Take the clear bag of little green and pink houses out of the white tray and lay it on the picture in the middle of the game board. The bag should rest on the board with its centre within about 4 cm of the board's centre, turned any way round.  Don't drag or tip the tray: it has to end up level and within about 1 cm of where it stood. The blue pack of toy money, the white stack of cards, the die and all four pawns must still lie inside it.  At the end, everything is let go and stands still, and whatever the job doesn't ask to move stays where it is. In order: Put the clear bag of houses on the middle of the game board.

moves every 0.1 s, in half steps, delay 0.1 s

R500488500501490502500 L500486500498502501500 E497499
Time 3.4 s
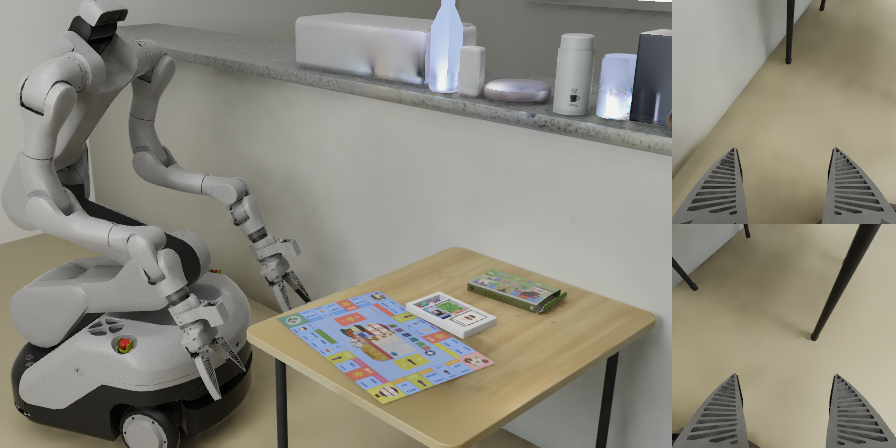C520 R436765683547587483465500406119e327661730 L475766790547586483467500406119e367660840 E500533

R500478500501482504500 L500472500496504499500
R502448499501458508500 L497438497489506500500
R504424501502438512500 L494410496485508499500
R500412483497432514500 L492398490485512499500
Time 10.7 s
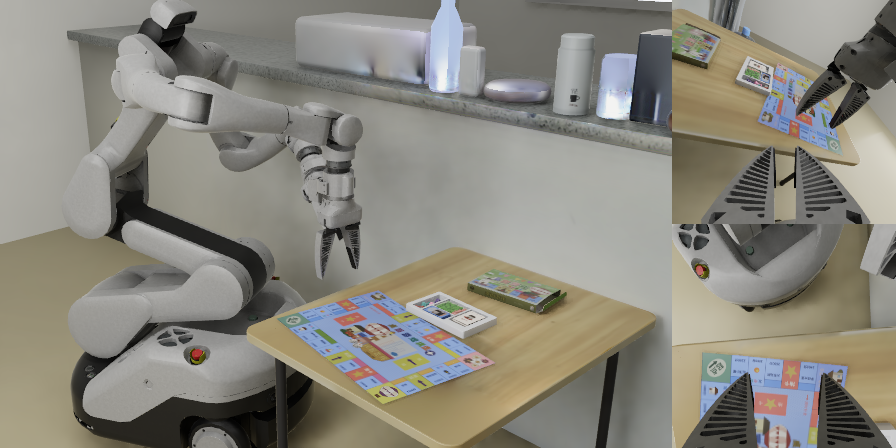C520 R502687680500600500579500561090e428590640 L503680719527555421430455445026e431651846 E500533

B521503502
B522503502
B522503502
B522503502
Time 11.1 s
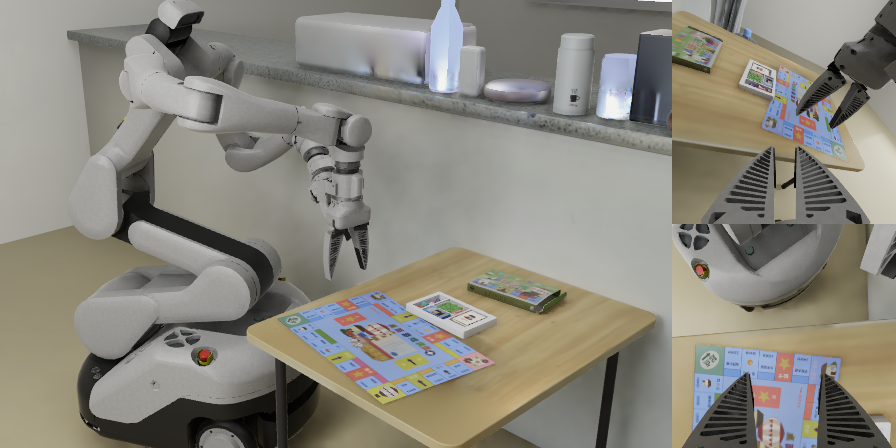C520 R507687679500600500579500561090e433590638 L507680718527555421430455445026e436651845 E500533

B522503501
B522503501
B522503501
B522503502
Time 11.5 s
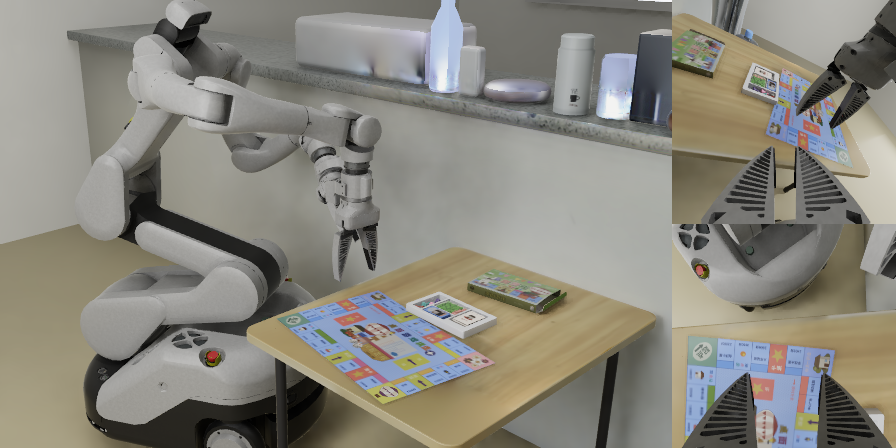C520 R512687677500600500579500561090e439590637 L512680717527555421430455444026e441651843 E500533

B521503502
B521503502
B521503502
B521503501
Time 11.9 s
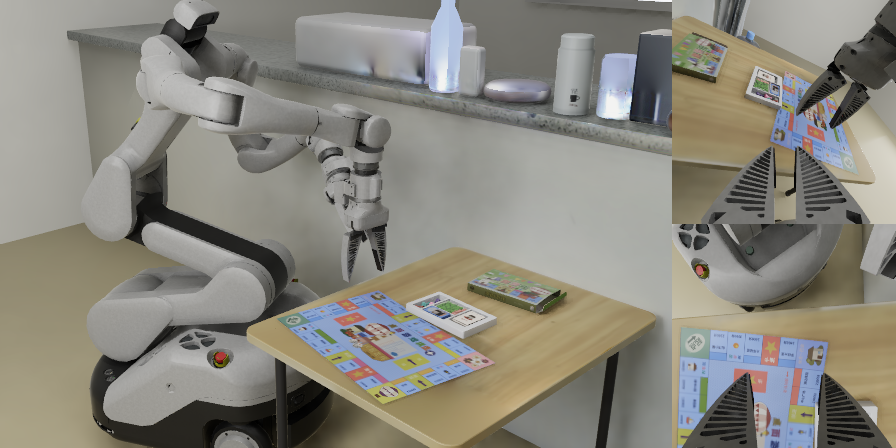C520 R517687676500600500579500561090e444590636 L517680716527555421430455444026e445651842 E500533

B522503501
B522503502
B522503502
B522504502
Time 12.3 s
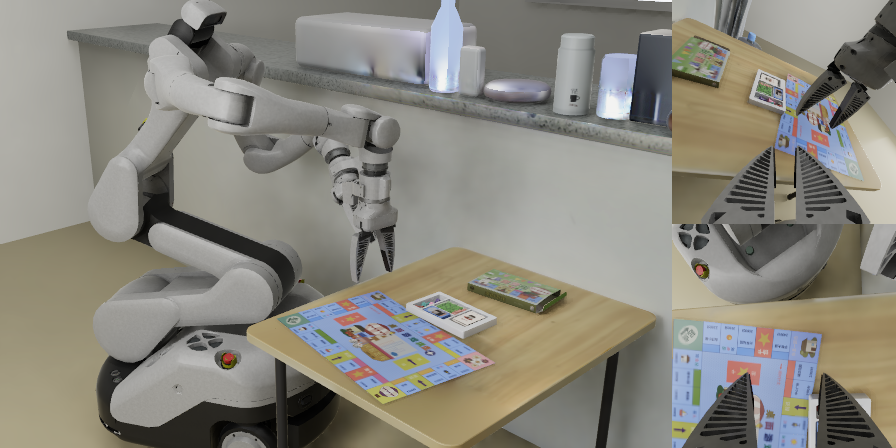C520 R523687675500600500579500561090e449590634 L523680714528555421430455444026e451651841 E500533

B522504502
B522503502
B522503501
B522503501
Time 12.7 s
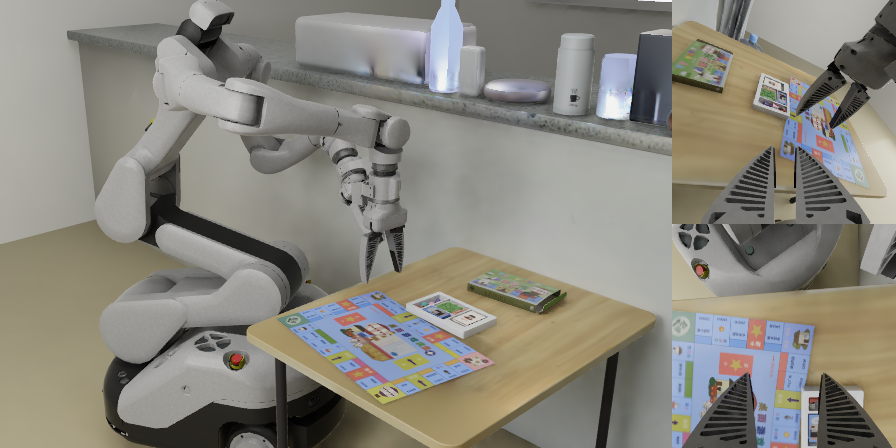C520 R527687674500600500579500562090e454590633 L527680713528555421431455444026e455651840 E500533

B521503501
B521503502
B521503502
B521503502
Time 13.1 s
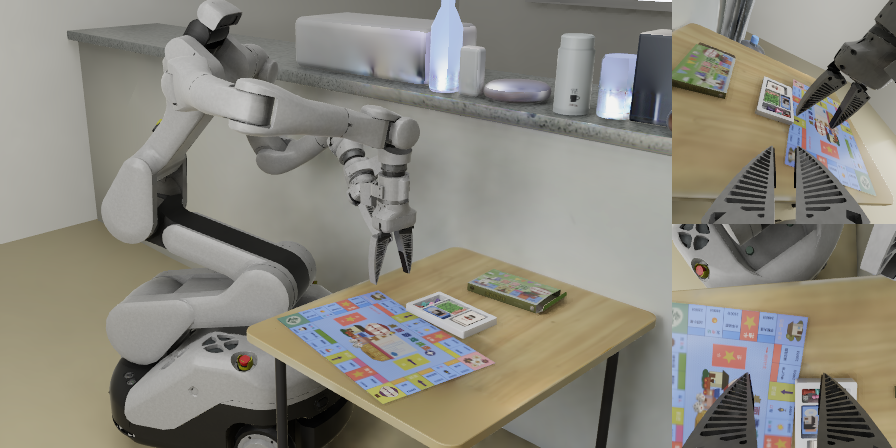C520 R532687673500600500579500562090e459590632 L532680712528555421431455444026e459651838 E500533

B522503502
B522503501
B522503501
B522503502
